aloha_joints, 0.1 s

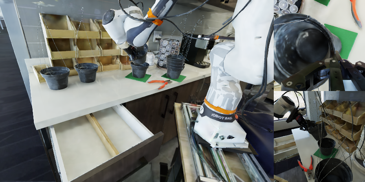R joints 12 5 -33 -131 -58 118 14, 411 -337 187, -29 -72 -63, -16 68 -71, 2. Camera 282 511 396, 11 -88 -47, -98 -17 9
[0.207, 0.091, -0.569, -2.281, -1.009, 2.064, 0.241, 0.02]

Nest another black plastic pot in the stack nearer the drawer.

[0.161, 0.169, -0.593, -2.262, -1.036, 2.168, 0.197, 0.01]
